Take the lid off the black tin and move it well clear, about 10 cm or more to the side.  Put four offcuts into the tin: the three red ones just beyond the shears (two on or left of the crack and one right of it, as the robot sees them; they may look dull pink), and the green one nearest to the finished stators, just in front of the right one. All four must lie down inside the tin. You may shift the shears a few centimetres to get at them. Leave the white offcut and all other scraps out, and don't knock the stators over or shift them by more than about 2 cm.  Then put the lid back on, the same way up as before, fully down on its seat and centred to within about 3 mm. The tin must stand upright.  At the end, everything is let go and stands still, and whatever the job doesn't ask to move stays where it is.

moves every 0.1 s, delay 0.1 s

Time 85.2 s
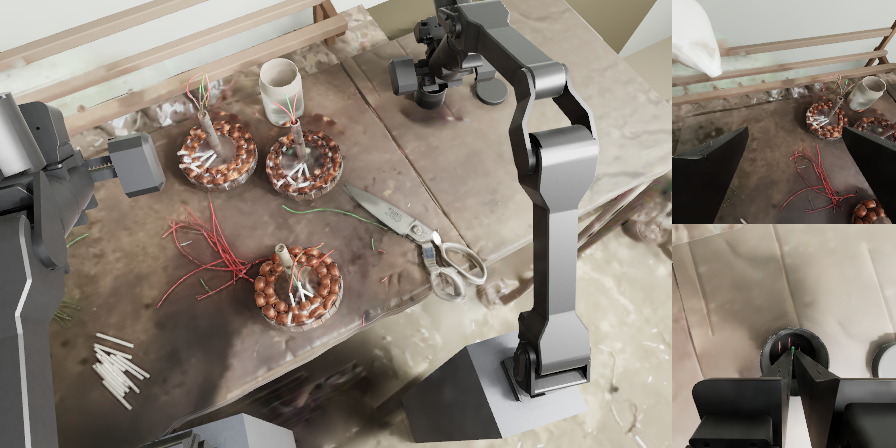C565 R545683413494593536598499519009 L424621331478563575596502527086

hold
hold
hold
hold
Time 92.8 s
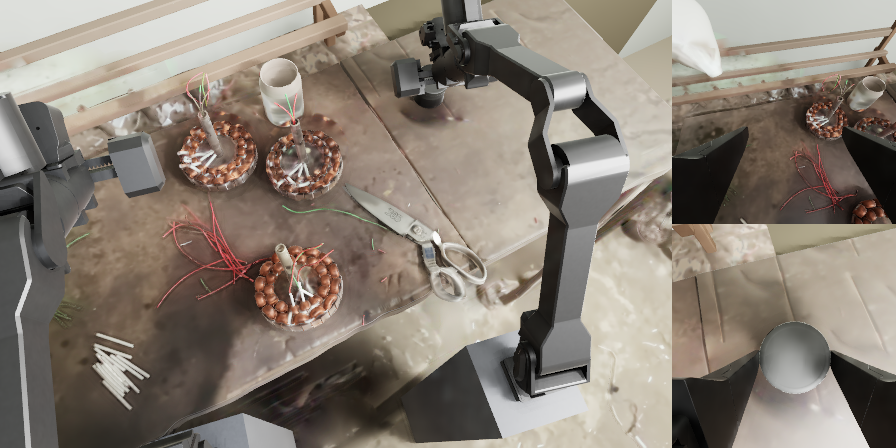C565 R545679412490586551598500519061 L424621331478563575596502527086

R500503502490500498500
R499504501490500498500
R500502501493500498500
R501503500495500499500
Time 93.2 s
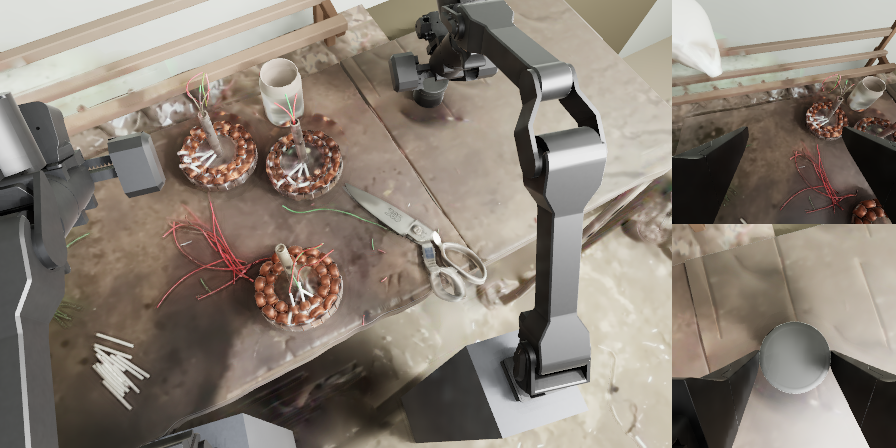C565 R544680413493592539598500519061 L424621331478563575596502527086

R500504500497500500500
R500505500
R500504500
R500503500
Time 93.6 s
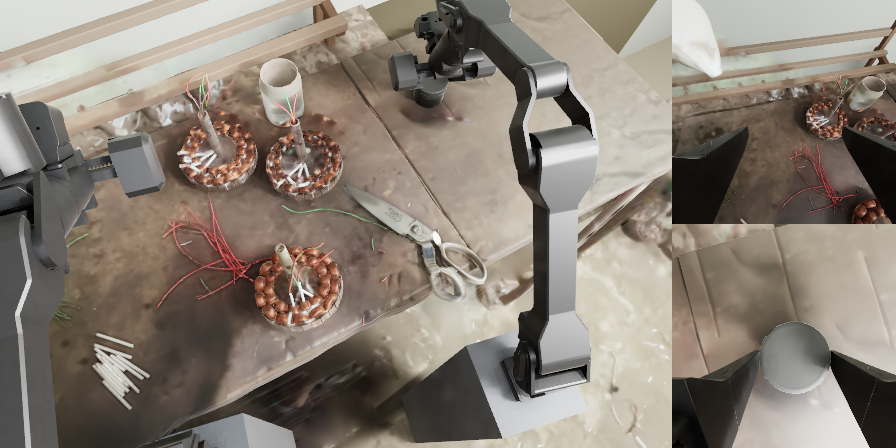C565 R544681413493593536598500519061 L424621331478563575596502527086

hold
R500502499
hold
R500502499
R500502499
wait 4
R500501500500500500522
